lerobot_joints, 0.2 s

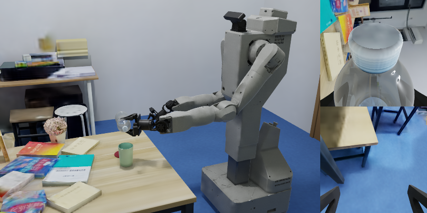R joints 7 -10 1 97 0 -41 -1, 585 -290 -46, 76 -10 -64, 2 -98 18, 89. L joints 38 -1 12 -54 78 40 -1, 903 187 202, 87 -50 -4, 1 -8 100, 64. Torso joints -380. Base. Camera 1296 1732 882, -34 -87 -34, -93 36 0
{"right_j1.pos": 6.7, "right_j2.pos": -9.6, "right_j3.pos": 1.1, "right_j4.pos": 97.3, "right_j5.pos": 0.3, "right_j6.pos": -41.1, "right_j7.pos": -1.1, "right_grip.pos": 99, "left_j1.pos": 38.3, "left_j2.pos": -0.7, "left_j3.pos": 12.3, "left_j4.pos": -53.9, "left_j5.pos": 77.9, "left_j6.pos": 39.8, "left_j7.pos": -1.0, "left_grip.pos": 71, "t1.pos": -380.0, "forward.pos": 0.0, "left.pos": 0.0, "turn_left.pos": 0.0}

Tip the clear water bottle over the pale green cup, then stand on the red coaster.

{"right_j1.pos": 6.7, "right_j2.pos": -9.6, "right_j3.pos": 1.1, "right_j4.pos": 97.3, "right_j5.pos": 0.3, "right_j6.pos": -41.1, "right_j7.pos": -1.1, "right_grip.pos": 99, "left_j1.pos": 37.8, "left_j2.pos": 0.3, "left_j3.pos": 9.3, "left_j4.pos": -54.5, "left_j5.pos": 73.6, "left_j6.pos": 37.3, "left_j7.pos": 1.6, "left_grip.pos": 50, "t1.pos": -380.0, "forward.pos": 0.0, "left.pos": 0.0, "turn_left.pos": 0.0}
